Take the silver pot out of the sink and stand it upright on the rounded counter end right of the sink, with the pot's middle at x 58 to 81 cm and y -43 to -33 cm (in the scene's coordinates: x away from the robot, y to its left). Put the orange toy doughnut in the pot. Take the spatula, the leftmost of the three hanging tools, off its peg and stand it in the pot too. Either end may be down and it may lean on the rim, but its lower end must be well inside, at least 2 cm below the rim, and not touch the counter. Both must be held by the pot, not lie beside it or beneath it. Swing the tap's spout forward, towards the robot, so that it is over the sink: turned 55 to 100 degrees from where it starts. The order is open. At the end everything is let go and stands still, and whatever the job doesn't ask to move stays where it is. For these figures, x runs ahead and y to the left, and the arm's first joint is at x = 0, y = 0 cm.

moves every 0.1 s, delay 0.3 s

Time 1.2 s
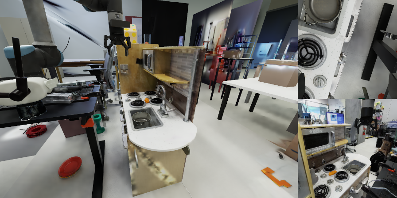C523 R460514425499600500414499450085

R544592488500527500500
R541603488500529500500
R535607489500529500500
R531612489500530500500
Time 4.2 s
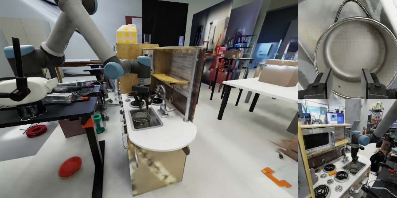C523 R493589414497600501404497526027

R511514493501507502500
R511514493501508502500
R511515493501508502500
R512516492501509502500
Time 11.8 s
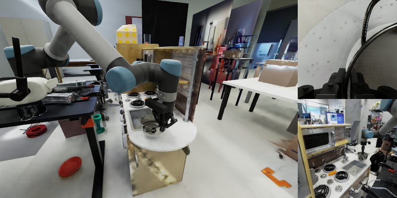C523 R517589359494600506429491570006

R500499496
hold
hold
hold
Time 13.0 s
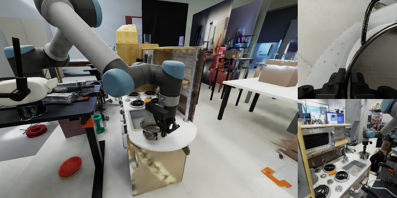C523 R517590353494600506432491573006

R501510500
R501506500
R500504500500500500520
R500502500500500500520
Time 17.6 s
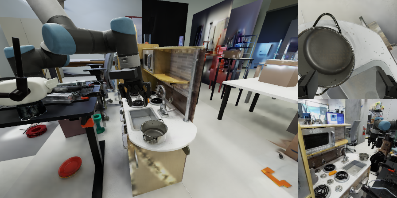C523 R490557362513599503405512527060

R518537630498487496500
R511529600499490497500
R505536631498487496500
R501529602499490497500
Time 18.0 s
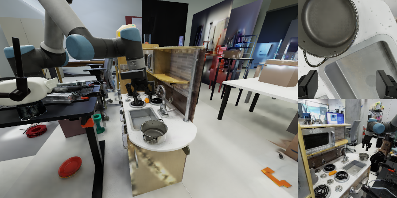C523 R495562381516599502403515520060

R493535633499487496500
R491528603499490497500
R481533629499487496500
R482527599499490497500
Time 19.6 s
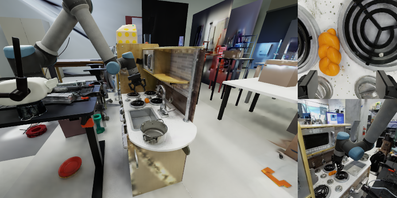C523 R484582471527596507405528489060

R498503501
R499502500
hold
hold
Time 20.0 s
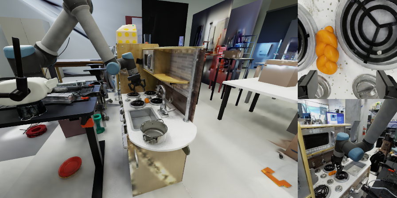C523 R483583472527596507405528488060

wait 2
R505503501500502501492
R509506503499505503492
R513510505499507504492
R516512506499509505490
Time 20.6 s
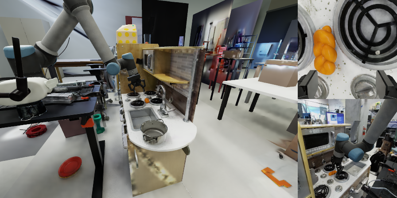C523 R483584472526596507404527488060

R517514507498510505500
R515512506499508504500
R516512507498509504500
R516512507499509504500
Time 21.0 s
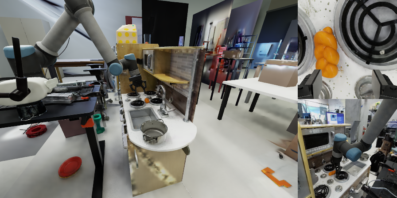C523 R485586473524597505403524493052

R517513507498509504500
R518514508498510505500
R518515508498510505500
R515512507499509504500
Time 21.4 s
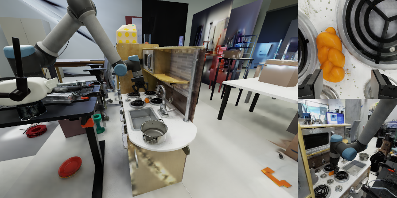C523 R489589475520598502402520500050

R512515505499506503500
R510517504500504502500
R508520503
R507522502
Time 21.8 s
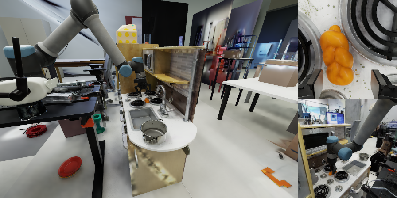C523 R492592476517599499402517507050

R506520502
R505517502
R505513501
R504508501
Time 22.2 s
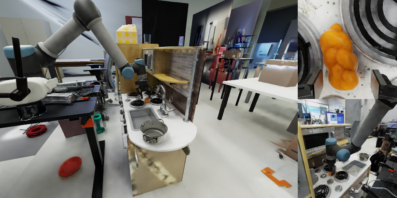C523 R495597477515599499402515510050

R503505501
R502502501500500499460
R502501501500500499460
R502500501500500499460
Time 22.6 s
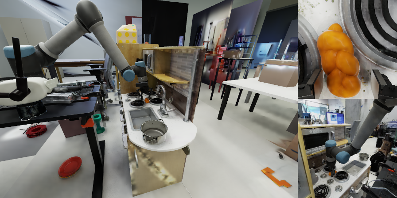C523 R495601477515599499402515511050

hold
R499501501500500501463
R500500500500500500464
R500500500500500500464
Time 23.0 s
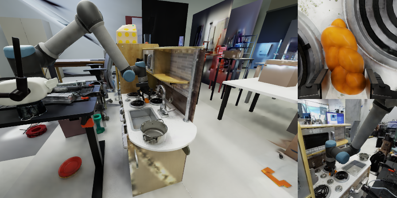C523 R496601477516599499402516511036

R497496499
R494492498
R491489498
R492489498
R494491499
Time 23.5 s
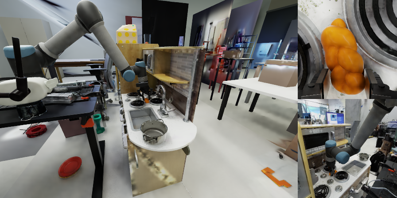C523 R496600477516599499402516511036

R496493499
R498494499
R499494500
R500494500
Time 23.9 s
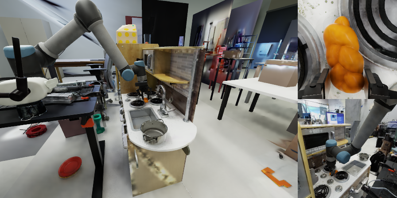C523 R495599477516599499402516511034

R500495500
R500496500
R500498500
hold
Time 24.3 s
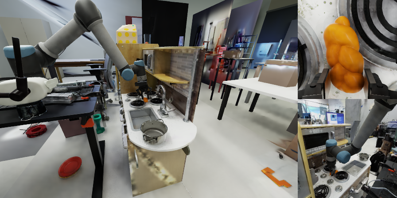C523 R494598477516599499402516511033

hold
hold
hold
R494481498500499502490
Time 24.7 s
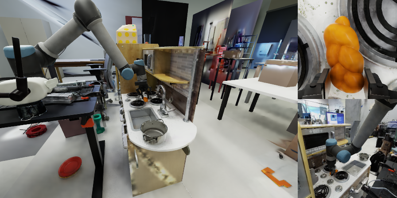C523 R494597477516599499402516511033

R488461497500499503490
R472448491500497507490
R458442485500496510490
R450444481501495512490
R447448479501494513490
R456460483501495511490
R467471486501496508490
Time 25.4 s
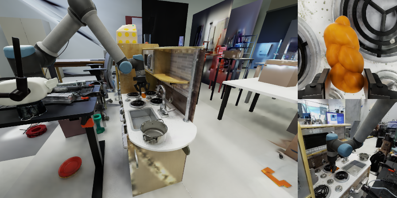C523 R489587475511599499401511509033

R478482491501498506490
R487489494501499503490
R493494496
R496497498
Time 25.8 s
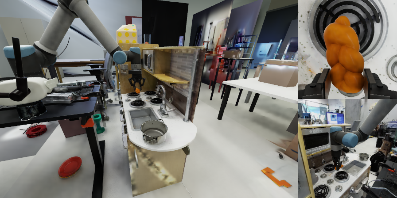C523 R478576471502600500400502504033

R498499498
hold
hold
hold
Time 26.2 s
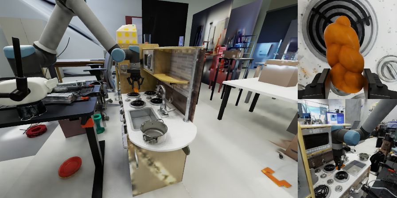C523 R475574470500600500400500504033

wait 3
R507500491
R523502465
R545504425
R564507377
R555507390
R559510355
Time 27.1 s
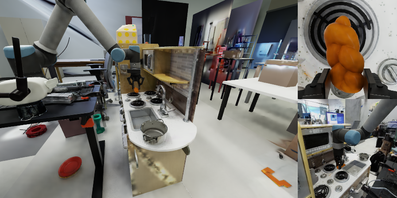C523 R477574467500600501400500504033

R541509389
R541511356
R528509388
R525511358
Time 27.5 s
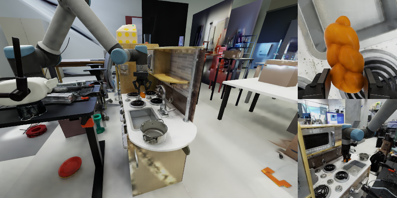C523 R491575439500600500400500504033

R516509390
R511511370
R505511368
R502510396
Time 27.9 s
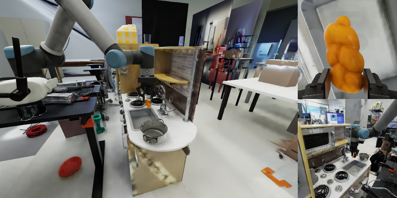C523 R500576408501600500400500504033

R498509414
R497507446
R498506468
R498505483
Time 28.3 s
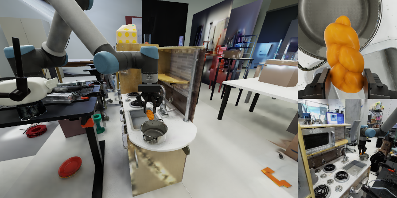C523 R502577379501600500400500504033

R499505492
R499505497
R499505499
R500505500
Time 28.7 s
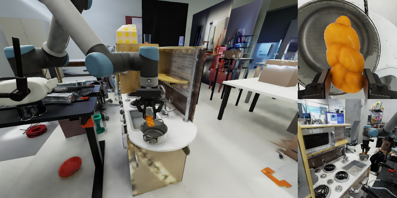C523 R502578369501600500400500504033

R500503500
R500502501
hold
hold
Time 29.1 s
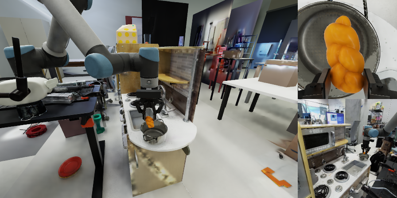C523 R502579368500600500400500504033

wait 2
R504504499
R507509498
R511513497
R513516497
R515518497
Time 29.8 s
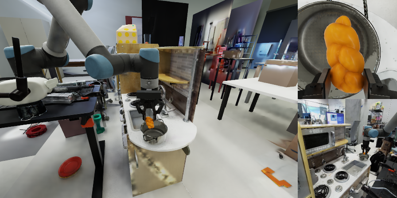C523 R502579368500600501400500504033

R515519496
R514517497
R510518498
R507520499
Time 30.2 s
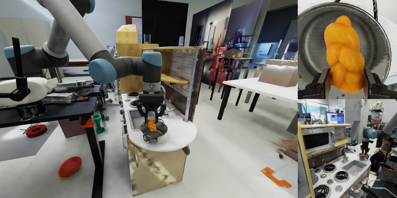C523 R505583367500600501400500504033

R504522499
R502523500
R502524500
R501524500
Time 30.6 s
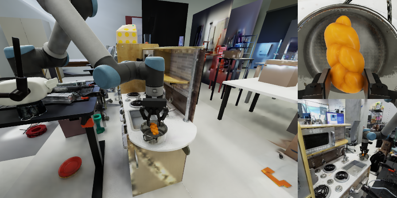C523 R507587367500600501400500504033

R501520500
R501516500
R501512500
R501508500
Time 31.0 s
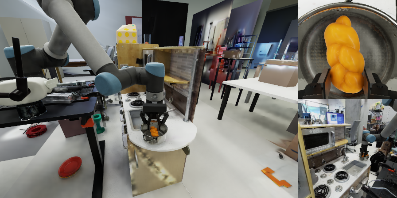C523 R508593366500600501400500504033

R501505500
R501503500500500500514
R501502500500500500511
R501501501500500500511
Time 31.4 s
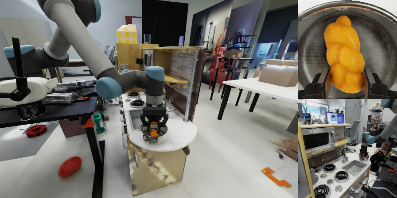C523 R508596366500600501400500504033

R500500501500500500511
R500500501500500500508
hold
hold
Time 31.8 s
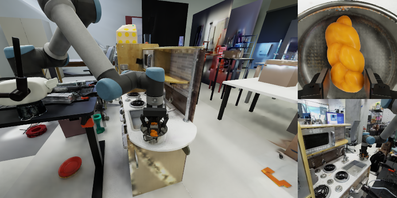C523 R508597366500600501400500504040

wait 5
R499476500
R499452500
R485438504505505497500
R472431508510511493500
R459434511514516490500
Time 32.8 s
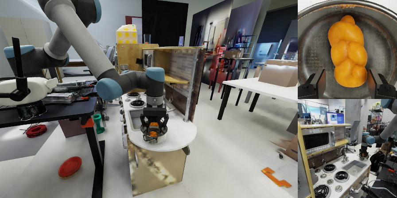C523 R508596367500600501400499504044

R450437514518520488500
R446441515519522487500
R443442516521523487500
R446446515520522487500
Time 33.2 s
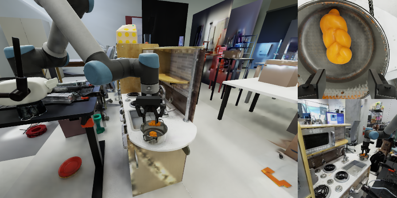C523 R503584368502600506400502509044

R448449514519521488500
R460460511514517490500
R470469507511513492500
R481479504507508495500
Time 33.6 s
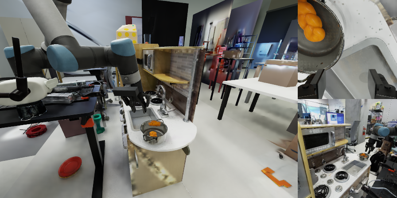C523 R488569373516596522405509530044

R488486502504505497500
R494490500502503498500
R497493499
R499495498
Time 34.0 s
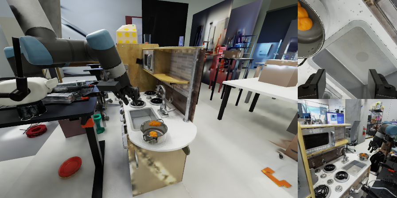C523 R480561375526592530410511542044

R500496498
R501496498
R501496498
R501497498
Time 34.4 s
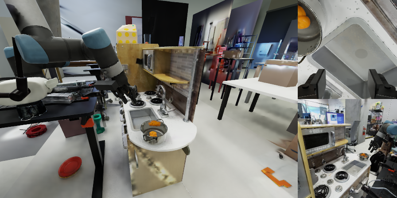C523 R479560376527591531411512544044

R500498499
hold
hold
hold
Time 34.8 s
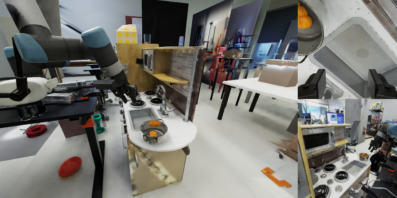C523 R479559375528591530411512544044

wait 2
R501502502
R505503507500501500500
R511504515499503499500
R518506525499505498500
R524508537498507498500
R530510549499510497500
R534510561499512495500
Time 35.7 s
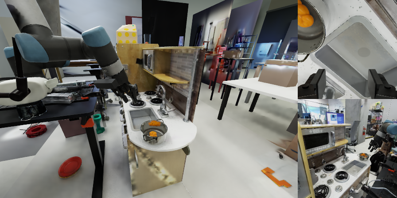C523 R480559376529591530412513545044

R537510573500514494500
R538509584501515492500
R536507594503516491500
R533505604506516489500
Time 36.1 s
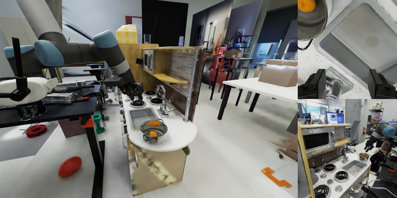C523 R486560385533591527415516550044

R528503612509516488500
R521500618511516487500
R514498623514516487500
R505495625517515487500
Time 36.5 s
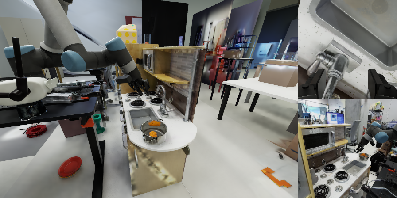C523 R496561408544587522425522562044

R497493625519514487500
R489491622521513488500
R482490616522511489500
R476489608523509490500
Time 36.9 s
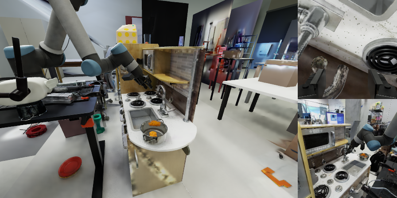C523 R501560437556579524437522574044

R472489598522508492500
R471490587521506493500
R471491574518505495500
R475494559515503496500
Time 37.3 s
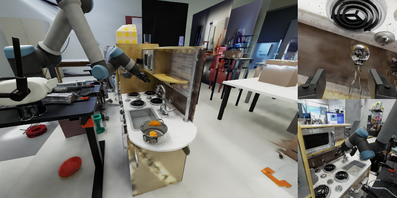C523 R498556465567567531446514583044

R480497542511502498500
R486500527507501499500
R491502515504500500500
R495503508
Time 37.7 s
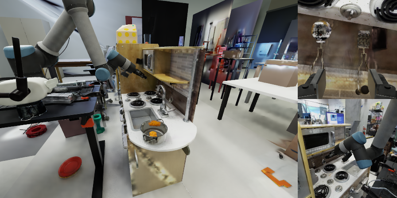C523 R492553483572558538451504587044

R497504504
R498504503
R498504502
R498504502
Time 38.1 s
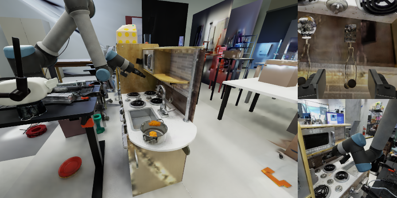C523 R489552488573556540451500587044

R499503501
R499502501
hold
hold
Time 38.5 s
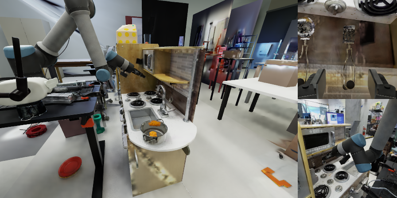C523 R489553488572556541451500587044

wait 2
R505502501500500499492
R509506504501500499492
R514509506501499499492
R516512508
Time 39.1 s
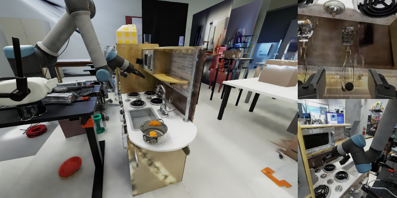C523 R489553489572556541451500587044

R518513509501498498500
R518514510
R518514510
R516512509
